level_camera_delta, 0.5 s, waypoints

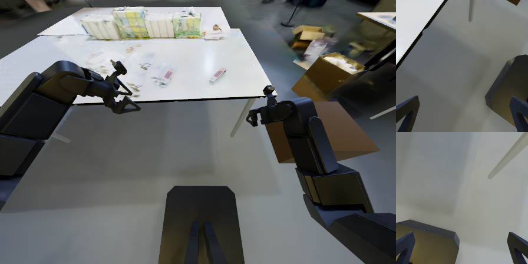R 274 403 314, -13 87 48, 97 0 26, 99. L -262 321 334, 47 82 33, 57 0 -83, 99. Base. Camera 555, 0 86 50, 100 0 0

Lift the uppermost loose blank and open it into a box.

R500500500500501500500 L500500500500500500500 B524507500
